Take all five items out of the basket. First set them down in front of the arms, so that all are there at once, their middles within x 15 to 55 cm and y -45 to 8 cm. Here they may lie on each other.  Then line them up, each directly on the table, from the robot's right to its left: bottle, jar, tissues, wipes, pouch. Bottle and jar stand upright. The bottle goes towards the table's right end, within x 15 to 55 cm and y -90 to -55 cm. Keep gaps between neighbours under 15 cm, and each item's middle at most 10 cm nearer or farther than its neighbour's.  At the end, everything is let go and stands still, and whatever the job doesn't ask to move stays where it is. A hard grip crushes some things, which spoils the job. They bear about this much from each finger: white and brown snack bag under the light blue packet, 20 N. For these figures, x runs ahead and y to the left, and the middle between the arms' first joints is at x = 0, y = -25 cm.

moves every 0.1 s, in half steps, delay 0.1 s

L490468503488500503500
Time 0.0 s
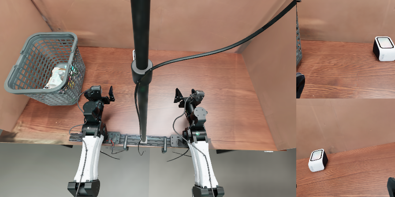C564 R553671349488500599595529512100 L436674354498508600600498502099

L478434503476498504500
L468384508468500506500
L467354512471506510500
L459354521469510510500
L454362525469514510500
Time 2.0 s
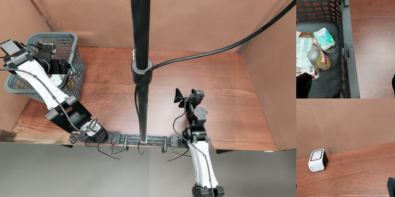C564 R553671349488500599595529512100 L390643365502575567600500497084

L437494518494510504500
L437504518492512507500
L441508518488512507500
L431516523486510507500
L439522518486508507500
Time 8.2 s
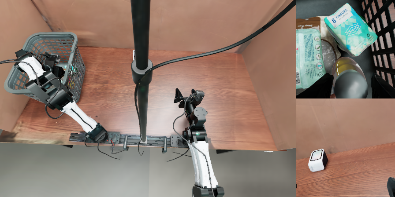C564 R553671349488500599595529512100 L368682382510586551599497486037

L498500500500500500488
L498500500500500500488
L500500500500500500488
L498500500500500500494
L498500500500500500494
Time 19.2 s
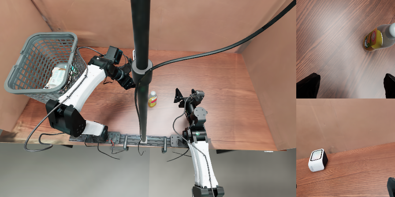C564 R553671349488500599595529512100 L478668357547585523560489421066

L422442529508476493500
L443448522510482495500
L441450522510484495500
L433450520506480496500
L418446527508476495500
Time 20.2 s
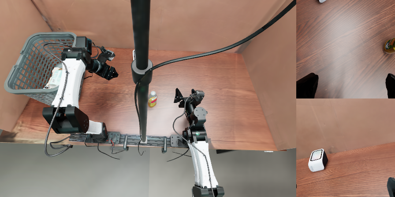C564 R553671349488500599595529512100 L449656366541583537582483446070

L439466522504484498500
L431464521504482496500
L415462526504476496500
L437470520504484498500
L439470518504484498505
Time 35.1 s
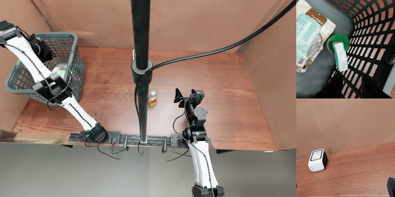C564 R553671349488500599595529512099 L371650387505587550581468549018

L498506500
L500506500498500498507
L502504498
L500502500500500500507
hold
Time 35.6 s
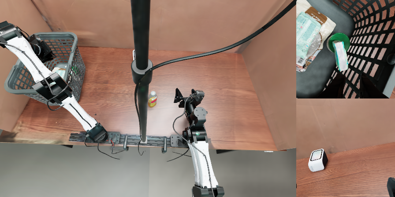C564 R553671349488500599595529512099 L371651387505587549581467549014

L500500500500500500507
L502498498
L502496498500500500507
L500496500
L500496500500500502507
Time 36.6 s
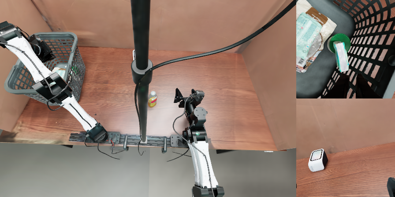C564 R553671349488500599595529512099 L370651387505587549581468549005

L502498500502500500507
hold
L502498500500500500507
L502496500
L502496500500500500507
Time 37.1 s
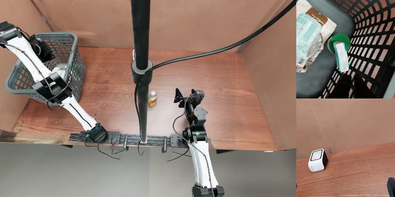C564 R553671349488500599595529512099 L370651387505587549581468549001

L502496500
L500498500500500500507
hold
hold
hold
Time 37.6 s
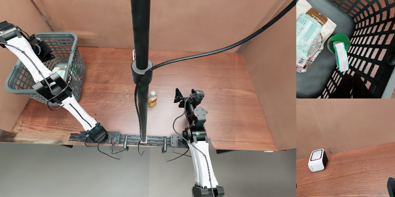C564 R553671349488500599595529512099 L370650387505587549581468549000

hold
L500504502
L500504502
L499534508492498497540
L495564516484494493540
L493568514484492493528
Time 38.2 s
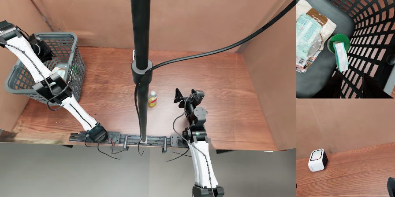C564 R553671349488500599595529512099 L370651387504587549581468549029

L493584520479492491513
L495582518478492493509
L495580518478490493500
L497562512484492495500
L495552510486492497505
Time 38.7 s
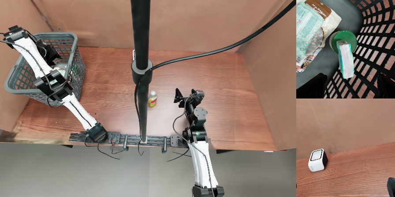C564 R553671349488500599595529512099 L369663390507592539578470555052

L495546508488494497500
L497550510486494497500
L497546510488494497500
L497534510490496499500
L497526508492496501500
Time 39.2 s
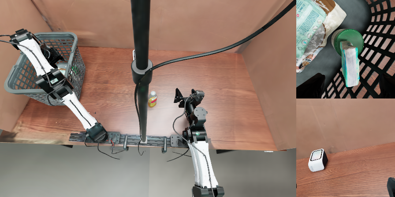C564 R553671349488500599595529512099 L369671392508594533575472560056

L499526508492496501500
L500528506492496499500
L498526506492496499500
L498522506494496500500
L498516504
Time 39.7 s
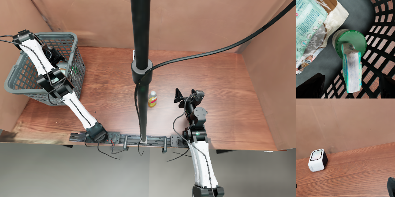C564 R553671349488500599595529512099 L368673393508595531574474561056

L500512502
L500512502
L500512502
L500512502
L502512500
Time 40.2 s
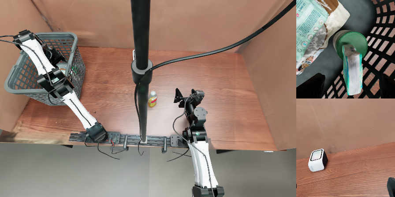C564 R553671349488500599595529512099 L368674393507595530574474562056

L502508500
L502504500
hold
hold
hold
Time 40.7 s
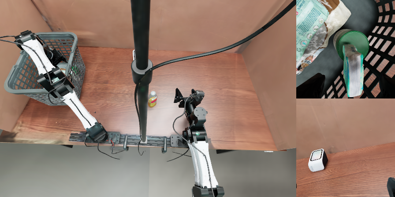C564 R553671349488500599595529512099 L369675393508595529574475563056

hold
L502520506496500496500
L505538512492500495500
L507552514491498493500
L507552514491498493500
L505534508494498494500
L504534504494498496500
L502536504
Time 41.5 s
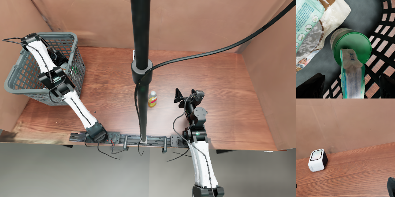C564 R553671349488500599595529512099 L370682396511596525573475564056

L504532504
L504516500
L504508500498500498500
L502506502
L502512502
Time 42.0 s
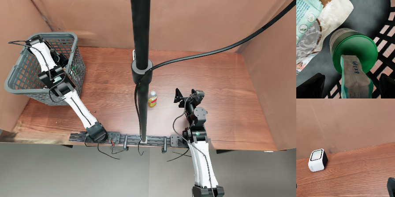C564 R553671349488500599595529512099 L371688396512597523572476565056

L504518504
L504518502
L504506500
hold
hold
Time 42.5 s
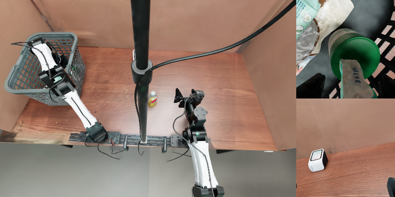C564 R553671349488500599595529512099 L371691397512597522572476565056

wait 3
L500496500
L500494500
L500494500
L500494500
L500494500
L500494500
L500494500
L500494500
L500494500
L500494500
L500494500
L500496500
L500496500
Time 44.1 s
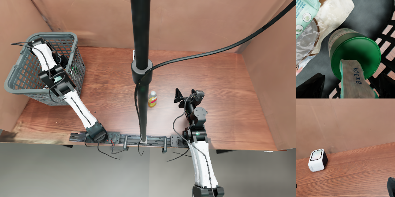C564 R553671349488500599595529512099 L371691397513597522572476565056

hold
hold
hold
L500502500498500498495
L500502500498500498495
L498500500500500500492
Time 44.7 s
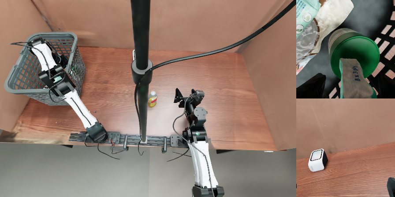C564 R553671349488500599595529512099 L371690397512597522572476565053

L496502502500500500492
L500504500498500498492
L498504500498500498492
L498506502500500500492
L498514500498500498492
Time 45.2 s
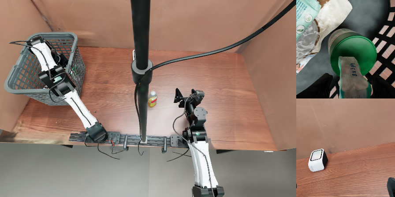C564 R553671349488500599595529512099 L371688397512597523572476565037

L500516498496500498492
L500516498498500498492
L500514498498500498492
L500512498498500498492
L500510498498500498492
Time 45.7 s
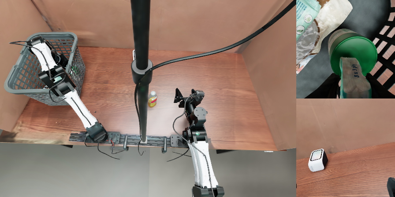C564 R553671349488500599595529512099 L371689397512597523572476565025

L500510498498500498492
L500508498498500498492
L500508498498500498492
L502506498498500498495
L502506500498500498495
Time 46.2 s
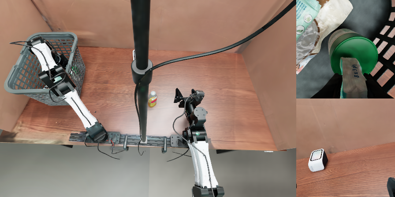C564 R553671349488500599595529512099 L371690397512597523572476565020

L502506500498500498506
L500506500
L500506500
L500506500
L502506500
L502506500
L500506500
L500506498
L492470495504500504500
L483434489511502507500
L479390479519502515500
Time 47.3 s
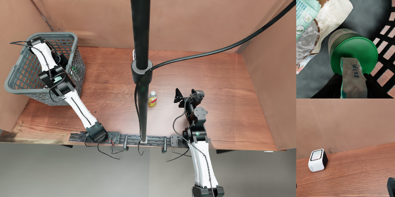C564 R553671349488500599595529512099 L371689396513597522572476565020

L468350470528504522500
L471322456534504528500
L478334469534506528500
L490322467536508530500
L505326458534508528500
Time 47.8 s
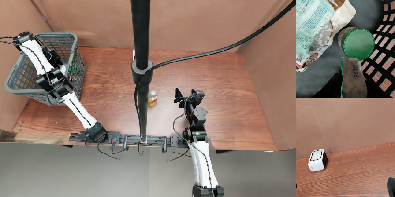C564 R553671349488500599595529512099 L367673390506596529574476563020

L506362466530506522500
L511344459534506526500
L537340453534508524500
L557332446534510526500
L553364454527510520500
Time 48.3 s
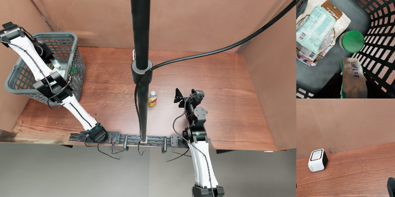C564 R553671349488500599595529512099 L369650383495591542579478558020

L566396466521510515500
L579430475513512509500
L591438478509512507500
L575436483511510509500
L577444481509508509500
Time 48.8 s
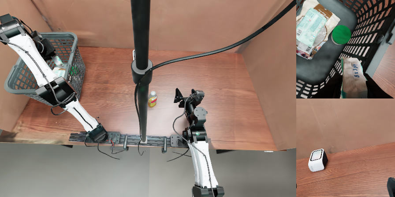C564 R553671349488500599595529512099 L380641380494588546583478552020

L583460479504506506500
L597470482502506506500
L573464481506504506500
L567468484507502508500
L571478487504502506500
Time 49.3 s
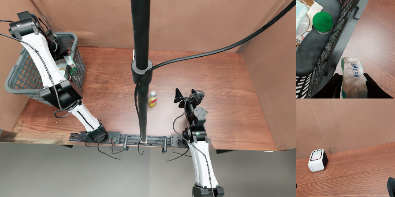C564 R553671349488500599595529512099 L396641380499590543586479546020

L586488490502506506500
L563480490506502506500
L559482488506502506500
L563486490504502506500
L578494493502506504500
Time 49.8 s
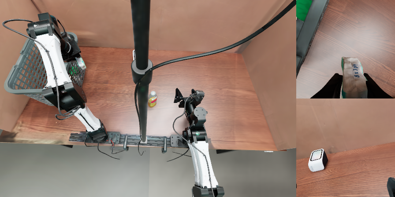C564 R553671349488500599595529512099 L410646380502593537589481542020

L558486492506502504500
L554488492506500504500
L560492492506502506500
L574498495506504504500
L554490492508502503500
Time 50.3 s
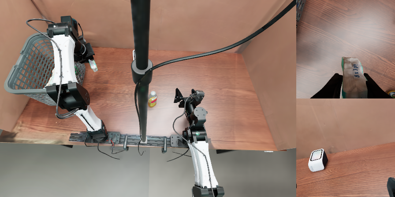C564 R553671349488500599595529512099 L425652382504595531591484537020

L550490493506500504500
L554494494506502504500
L568502500506506504500
L550496497506502502500
L550500499504502502500
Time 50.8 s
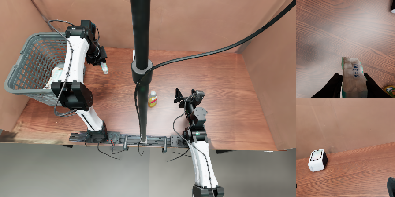C564 R553671349488500599595529512099 L440659383506596526594486531020

L554508502504502502500
L569522506500506502500
L550516503
L548518505500502502500
L553516509502502502500
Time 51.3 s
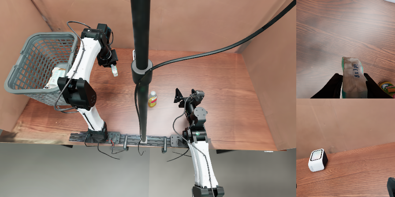C564 R553671349488500599595529512099 L451664384506597523595488527019

L567524510500506502500
L550516505
L548516505502502502500
L553516507502504502500
L567526510500506502500
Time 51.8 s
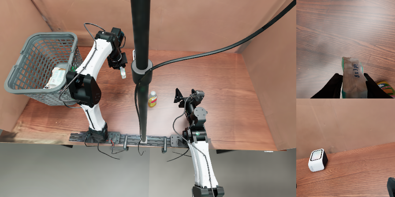C564 R553671349488500599595529512099 L463672385506598518597490522019

L551516509
L551510513504504502500
L557504516508504501500
L571512519508506499500
L555500516508504499500
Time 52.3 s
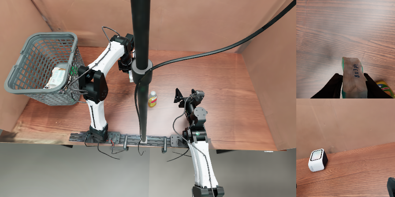C564 R553671349488500599595529512099 L475682385504599511598494517019

L553498519508504499500
L560498524510506499500
L572510521508508499500
L557504516508506499500
L555502518508504499500
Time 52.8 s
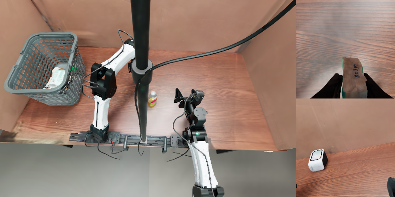C564 R553671349488500599595529512099 L487691386503600506599497510019

L560502524510506497500
L572510521508508499500
L557506514508506499500
L555508514508506499500
L557508516508506499500
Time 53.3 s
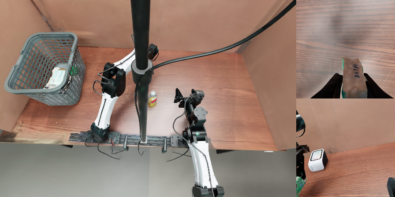C564 R553671349488500599595529512099 L500701387501600503600499504019

L565516520506508500500
L553510513506508502500
L541512511506506500500
L531508514508504499500
L527508516508504497500
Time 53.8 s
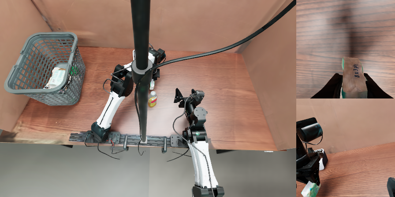C564 R553671349488500599595529512099 L508710388499600501600501499019

L525506512508504497500
L525494514510502497500
L521488515512502495500
L517486517512502495500
L513488513512500495500
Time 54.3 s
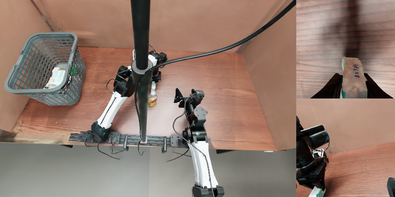C564 R553671349488500599595529512099 L511716388498600500600502497019

L507494508508500497500
L502498504506500500500
L504494506508500499500
L504496506508500499500
L504494506506500500500
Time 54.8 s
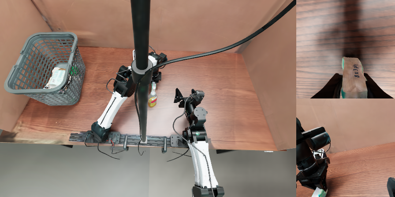C564 R553671349488500599595529512099 L511718389499600502600501497019

L504492506506500500500
L504492506506500500500
L504492506506500500500
L504492506506500500500
L504492506506500500500
L504492506506500500500
L504492506506500500500
L504492506506500500540
L504492506506500500540
L502492504506500500526
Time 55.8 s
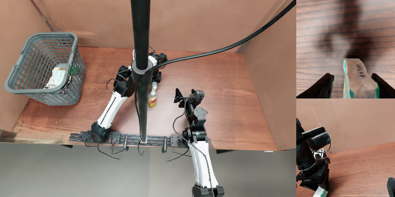C564 R553671349488500599595529512099 L512719389499600502600501497058

L502490502504500500507
L502486502
L504482504
L504484504
L504484504
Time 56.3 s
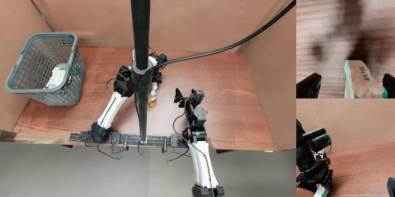C564 R553671349488500599595529512099 L512720389498600503600502497064

L500448504
L496410504504498498500
L469384510512486493500
L441374516519474491500
L408374508518466493500
L385384514518460493500
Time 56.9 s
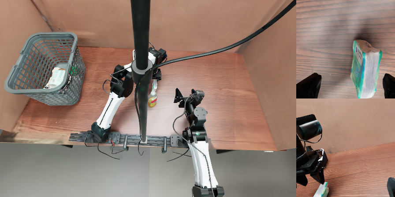C564 R553671349488500599595529512099 L507704387499600505600501502064

L373404512516458495500
L372414506514460497500
L374418504514464497500
L374418502514464497500
L369418497512464497505
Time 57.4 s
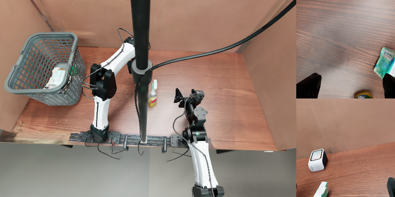C564 R553671349488500599595529512099 L481682389499599516595496530064

L369420493512466497505
L369424491512466497507
L369428491512466497505
L385440489510470497507
L401450490508476497505
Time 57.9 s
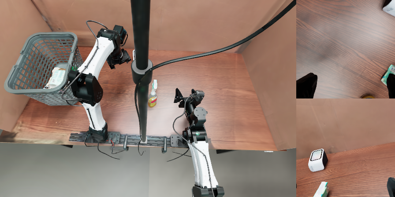C564 R553671349488500599595529512099 L455666389497597524585490551075

L413454490508480497500
L437462494506486498500
L438454496510486497506
L434448496512486497506
L420442495514484497500
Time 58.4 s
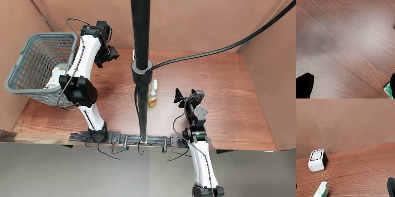C564 R553671349488500599595529512099 L440661387493597525577489562082

L440448496514488497500
L442450496514490495505
L435452494512488495505
L421448493514486495500
L441454494512490495500
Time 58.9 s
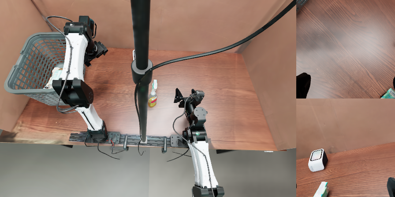C564 R553671349488500599595529512099 L427654387490595529569485571086

L443458494512492495505
L439458494512490493505
L424458495512486493500
L442470498510490493500
L442486506507490491506
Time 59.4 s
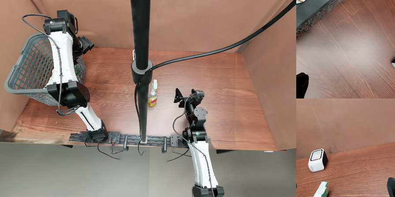C564 R553671349488500599595529512099 L412645385487593535559479578091

L434496508503488490506
L418496507503484490500
L438498508503488490500
L441510510503488488500
L435520514503486486500
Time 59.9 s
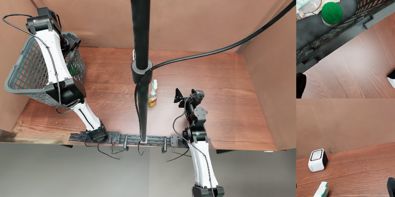C564 R553671349488500599595529512099 L398643385485592536548475584096

L421528515503482482500
L441526514501486484500
L449536517501486482500
L451546521501484480500
L439558522500478476500
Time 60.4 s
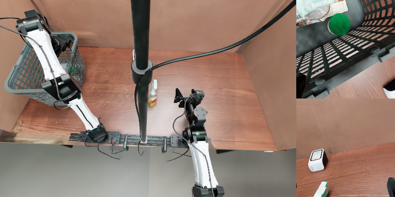C564 R553671349488500599595529512099 L385648387487593534536472589096

L451550519501482480500
L459554523501482480500
L466558528503482480500
L460572531501478478500
L467564522499482480500
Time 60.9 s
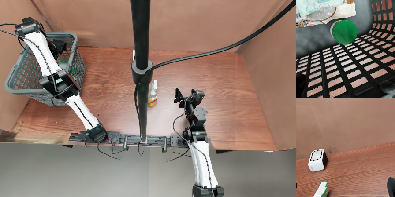C564 R553671349488500599595529512099 L376659390493595530522472593096

L475572520495482478500
L481576523497482480500
L480584527497480478500
L485576517495484480500
L493576512493486480500
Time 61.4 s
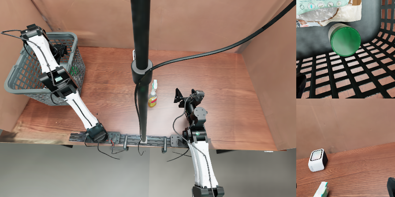C564 R553671349488500599595529512099 L372671394498596527509474596096

L497568512495488482500
L499564512495488484500
L501560510495490484500
L505556508495492486500
L507550508495494486500
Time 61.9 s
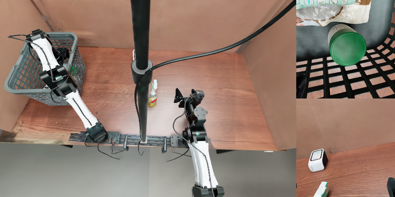C564 R553671349488500599595529512099 L371680396501597524501476597096

L507546508495496488500
L505544508495496488500
L505542508497496488500
L505542510497496490500
L505538508497498490500
